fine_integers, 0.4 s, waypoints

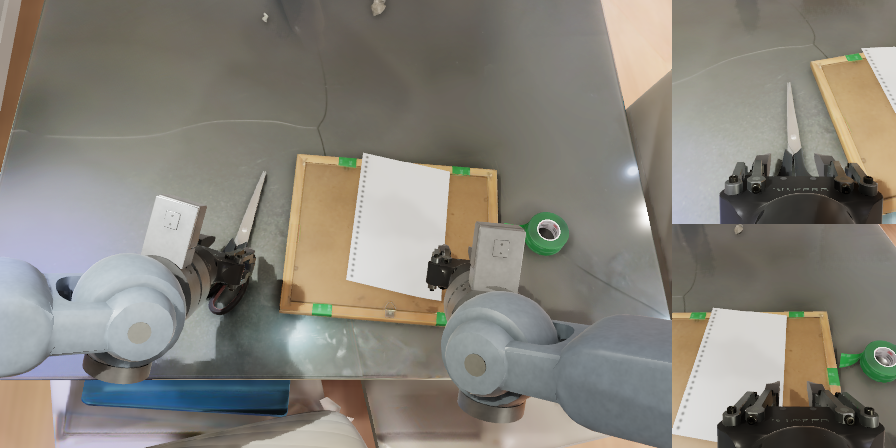R 520 6 50, 61 16 -77, 25 -97 0, 29. L 431 276 36, 58 2 -82, 4 -100 0, 49. Camera 133 52 867, 41 12 -91, 34 -94 3
51961,625,4981,-28581,-3588,-10224,2886,43116,27616,3569,-29826,-566,-9464,4875

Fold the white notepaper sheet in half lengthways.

51660,1362,4601,-28576,-3461,-10362,2788,43246,27667,4523,-29798,-596,-9542,4924
